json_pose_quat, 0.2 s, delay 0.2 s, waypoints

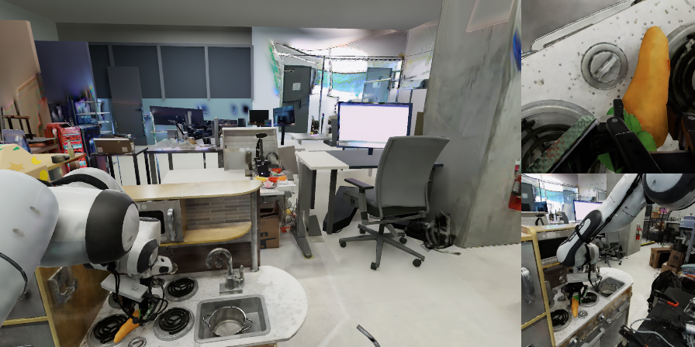R 683 100 55, -13 18 -98, 35 93 13, 36. Camera -30 -242 744, 96 -8 -28, -9 -100 0
{"arm": {"position": [0.683, 0.100, 0.055], "rotation": [0.079, -0.173, -0.979, -0.079], "gripper": 0.036}}

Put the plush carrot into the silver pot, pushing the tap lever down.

{"arm": {"position": [0.671, 0.086, 0.104], "rotation": [0.039, -0.164, -0.986, -0.011], "gripper": 0.000}}
